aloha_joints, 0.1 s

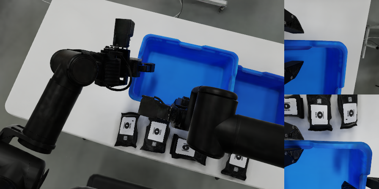R joints -65 -31 96 -114 -38 72 0, 386 -49 177, 32 14 -94, 95 -1 33, 15. L joints -20 8 -12 -90 58 67 37, 508 94 165, 46 -21 -86, -1 -97 23, 58. Camera 152 -1 1013, 29 8 -95, 25 -97 0
[-0.348, 0.138, -0.202, -1.565, 1.006, 1.167, 0.641, 0.57, -1.130, -0.547, 1.672, -1.992, -0.667, 1.254, -0.008, 0.15]

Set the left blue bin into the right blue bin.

[-0.299, 0.138, -0.124, -1.707, 1.117, 1.274, 0.770, 0.58, -1.131, -0.546, 1.671, -1.990, -0.667, 1.252, -0.006, 0.00]
